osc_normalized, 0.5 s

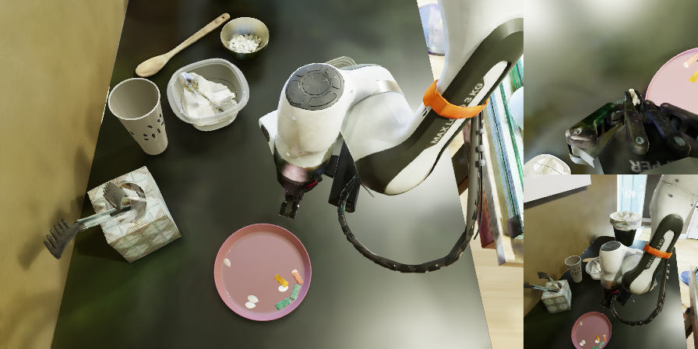R 504 221 71, 1 2 -100, 22 98 2, 10. Camera 537 537 817, 4 -45 -89, -100 -8 0

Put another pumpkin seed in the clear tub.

[-0.110, -0.363, 0.066, -0.004, 0.005, 0.003, 0.99]
